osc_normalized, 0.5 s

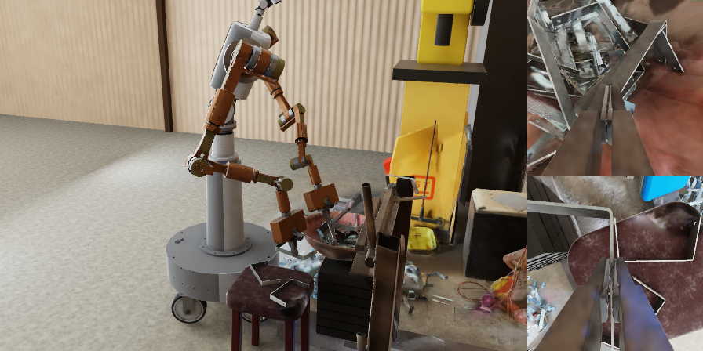R 315 -426 538, 22 -19 -96, -65 -76 0, 1. L 481 -153 544, 30 -35 -89, -77 -64 -1, 0. Base. Head 0 60. Camera 186 -2071 1456, 0 94 -34, 100 0 0

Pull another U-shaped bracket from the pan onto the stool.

[-0.715, -0.359, -0.523, 0.024, 0.038, 0.110, 1.00, 0.000, 0.000, 0.000, 0.000, 0.000, 0.000, 1.00, 0.000, 0.000, 0.000, 0.000, 0.000]
